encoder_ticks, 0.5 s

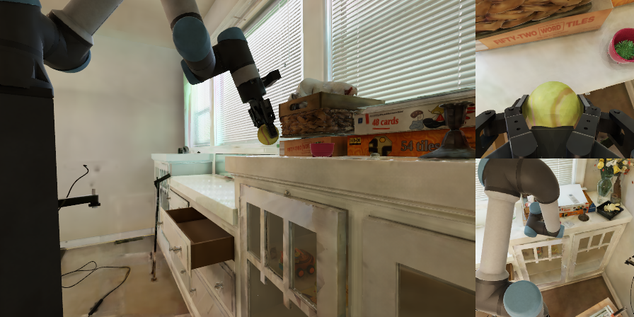R joints -223 -46 117 -182 -85 -12, 547 -302 70, 32 -18 -93, -50 -87 0, 59. Camera 23 -746 21, 67 74 -3, 74 -67 -2
-492,1527,3378,-25,1079,1906,59

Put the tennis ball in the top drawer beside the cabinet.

-365,1485,3547,-164,1032,2024,19
